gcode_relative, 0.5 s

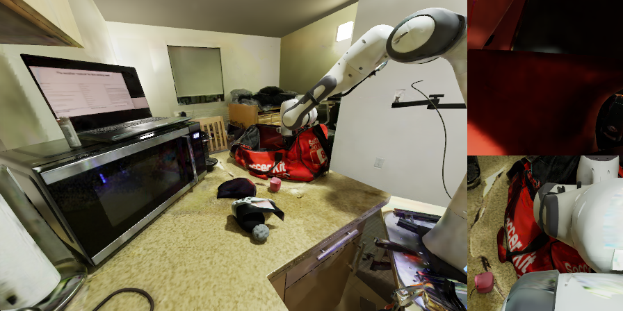R 558 -250 9, -7 -1 -100, -6 100 0, 88. Camera 347 613 408, 54 -76 -37, -83 -55 -7

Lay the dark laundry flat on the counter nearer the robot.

G91 G1 X-0.5 Y-0.1 Z-0.3 A0.0 B0.0 C0.1 S88.2
